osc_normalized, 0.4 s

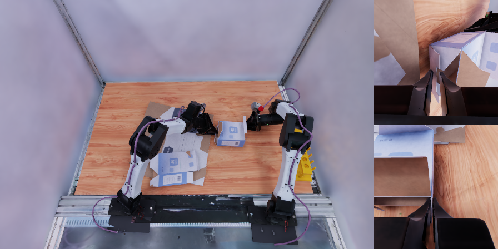R 435 -215 27, 2 96 -28, 99 -6 -12, 2. L 396 -66 28, 29 -76 -58, -4 -62 79, 13. Camera -146 34 953, 53 5 -85, 6 -100 -2

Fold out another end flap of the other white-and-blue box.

[0.003, 0.000, 0.000, 0.000, 0.000, 0.000, 1.00, -0.012, 0.044, -0.034, 0.002, 0.009, -0.005, 0.85]
